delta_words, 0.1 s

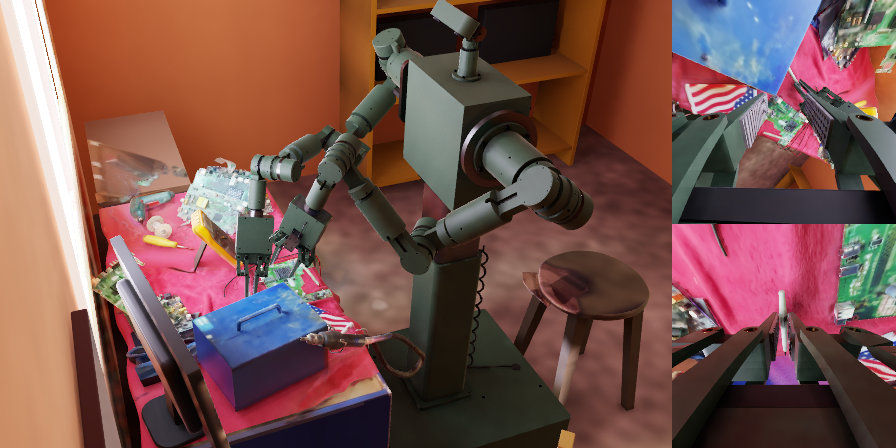R -222 1247 1489, -9 92 -39, 98 15 12, 10. L -126 1096 1424, -34 91 23, -82 -41 39, 46. Camera 1289, 0 56 83, 100 0 0

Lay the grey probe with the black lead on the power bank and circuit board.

R right 16 up 30 away 25 cw 12 tipright 2 close 10 L left 26 down 25 away 27 tipnear 1 ccw 3 tipright 2 close 6
